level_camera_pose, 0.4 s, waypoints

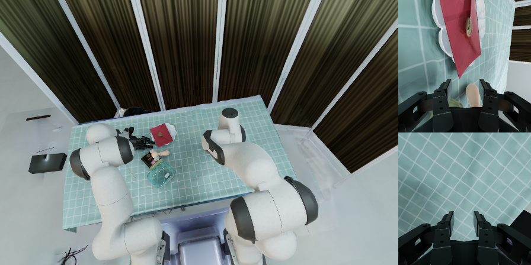R 121 1016 538, 0 100 -1, 72 -1 -70, 30. L -320 1164 655, 85 52 10, 51 -85 8, 42. Camera 1216, -1 84 54, 100 1 0
R530754385500600499572499430030 L420791414585552510551415508042

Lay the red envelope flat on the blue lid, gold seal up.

L423795415584553511553415507042
